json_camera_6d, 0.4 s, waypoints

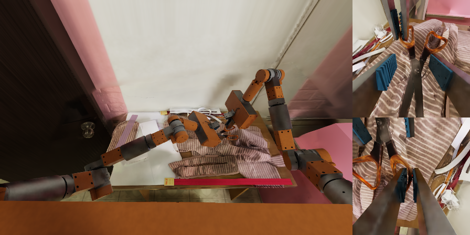R 263 38 764, -17 66 73, -19 -75 63, 9. L 206 72 742, 74 20 64, 31 74 -60, 51. Base. Camera 699, 0 -64 -77
{"right": {"position": [0.263, 0.038, 0.764], "rotation": [-0.966, 0.035, -0.255, -0.194, -0.753, 0.629], "gripper": 0.009}, "left": {"position": [0.206, 0.072, 0.742], "rotation": [0.590, -0.644, -0.486, 0.312, 0.738, -0.599], "gripper": 0.051}, "base": [0.000, 0.000, 0.000]}

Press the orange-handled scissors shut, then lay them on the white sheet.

{"right": {"position": [0.263, 0.038, 0.764], "rotation": [-0.966, 0.035, -0.255, -0.193, -0.753, 0.629], "gripper": 0.000}, "left": {"position": [0.212, 0.075, 0.747], "rotation": [0.587, -0.645, -0.489, 0.311, 0.737, -0.599], "gripper": 0.044}, "base": [0.000, 0.000, 0.000]}
